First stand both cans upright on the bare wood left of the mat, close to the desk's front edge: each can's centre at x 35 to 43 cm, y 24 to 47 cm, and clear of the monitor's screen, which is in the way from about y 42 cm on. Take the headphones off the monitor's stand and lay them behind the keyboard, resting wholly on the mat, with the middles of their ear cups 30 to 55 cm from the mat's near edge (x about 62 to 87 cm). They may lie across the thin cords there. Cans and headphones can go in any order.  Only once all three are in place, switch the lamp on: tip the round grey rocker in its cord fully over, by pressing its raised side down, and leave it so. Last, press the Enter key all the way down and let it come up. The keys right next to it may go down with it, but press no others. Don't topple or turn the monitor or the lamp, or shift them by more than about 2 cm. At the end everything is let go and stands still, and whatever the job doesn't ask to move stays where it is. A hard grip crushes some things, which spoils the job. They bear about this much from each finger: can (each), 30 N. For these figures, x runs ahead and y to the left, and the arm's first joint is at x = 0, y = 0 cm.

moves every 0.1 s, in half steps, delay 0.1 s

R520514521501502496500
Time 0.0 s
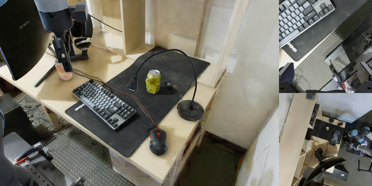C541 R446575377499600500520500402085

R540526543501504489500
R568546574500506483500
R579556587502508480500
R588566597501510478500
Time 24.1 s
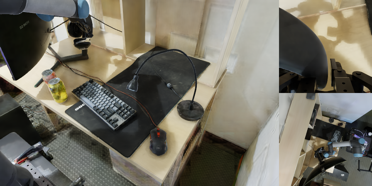C541 R427608508537590524566493425012

hold
R492494494495502510490
R482488489490506520490
R471476484486508532490
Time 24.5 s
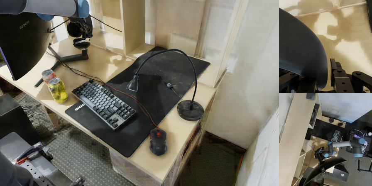C541 R426608507534591522565494425012

R467468484484510535490
R472448503494512532490
R478434522502516525490
R488426532509516520490
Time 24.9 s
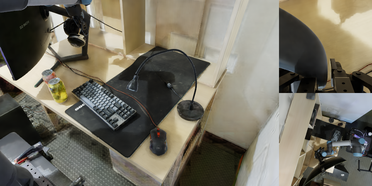C541 R421602506516598513561501421012

R490428527510516522490
R510432499514514523490
R527434474517512526490
R544434451519510523490
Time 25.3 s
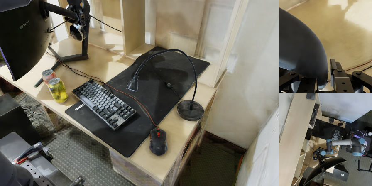C541 R420591509503598519552514416012

R548432450518508521490
R561436439512504511490
R572440431506502504490
R587456426494488496490
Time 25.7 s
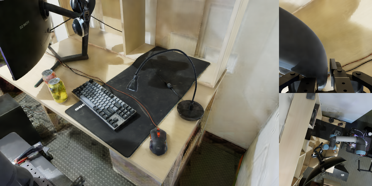C541 R428581500493596527546527415012

R592472430485478493490
R599498443472458486490
R600514453465450484490
R603528461460440482490
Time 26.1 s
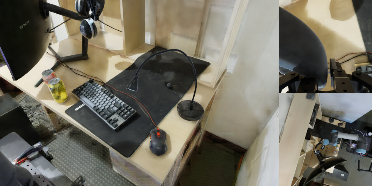C541 R447577487495599514561515422012

R605532460460440482490
R590536471461438484490
R574540483461436486490
R552546499462434488490
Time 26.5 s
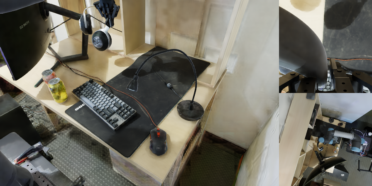C541 R464584480505599488586490451012

R542550505463434490490
R535550509463434490490
R535548509463434490490
R536550511463434490490
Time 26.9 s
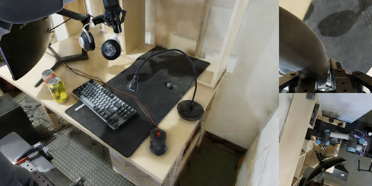C541 R472593481521593470597477494012

R536550511463434491490
R536550513463434491490
R536550511461434492490
R536552511461434490490
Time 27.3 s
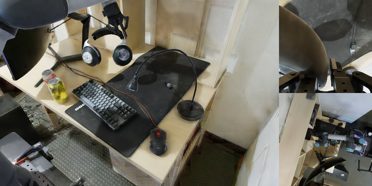C541 R479602483541583462588475540012

R536552511461432490490
R536552511463432491490
R534552512461434492490
R534552512461434492490
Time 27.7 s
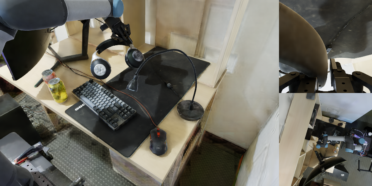C541 R486611485561571466561485578012

R534550512461434490490
R534550512463434490490
R534552512463434490490
R531548510465438491490
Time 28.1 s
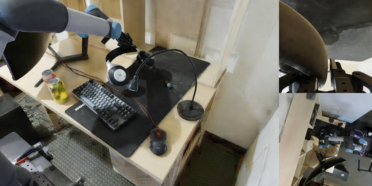C541 R492620487577560479523504597012

R529546509466444493490
R522534507475458494490
R516528505480468496490
R509516501490484497490
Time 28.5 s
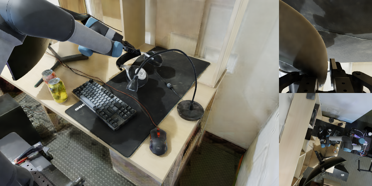C541 R497628489584554496491522597012

R506508498496494499490
R501504497
hold
hold
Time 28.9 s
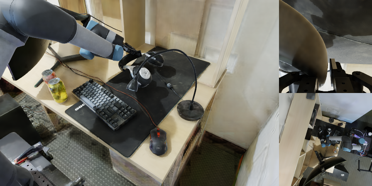C541 R498629489584554498487524596012

hold
R502524499
R500550500
R500566500
R500564500
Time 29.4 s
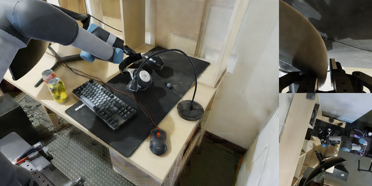C541 R498635489584554498487524596012

R500556500
R501550502
R501530502
R501516502
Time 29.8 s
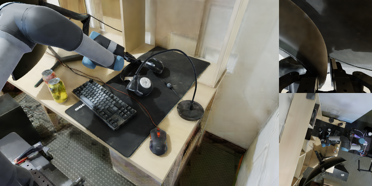C541 R498644489584553498487524596012

R500504500498500501533
R500504500498500501533
R500502500500500500533
R501500502500500500521
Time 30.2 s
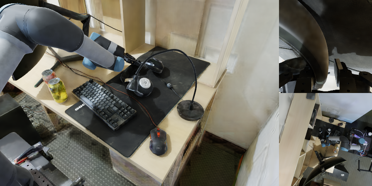C541 R498645489584554498487525596024

R500500500500500500508
hold
hold
hold
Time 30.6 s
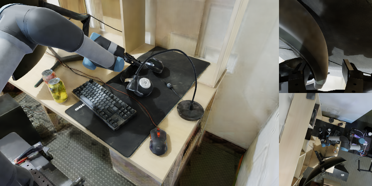C541 R498645489584554498487525596045

hold
R500472500
R500446500
R502414499
R503404497499500503500
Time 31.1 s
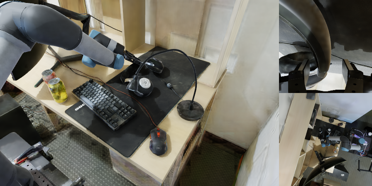C541 R498640489584554498487525596045

R524410471493500517493
R543426445488502532493
R567446418484502546485
R574456407480504553491
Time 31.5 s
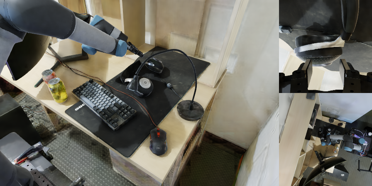C541 R503627483576564494484529594038

R582470400480502558484
R583476402480504558491
R587504409482502553484
R590528416481504551491
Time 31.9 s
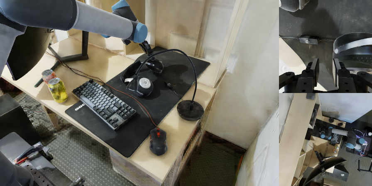C541 R517623465549586482474534590020

R589552425484502546484
R586562430483502544492
R568556445488500534489
R555544456490502527500
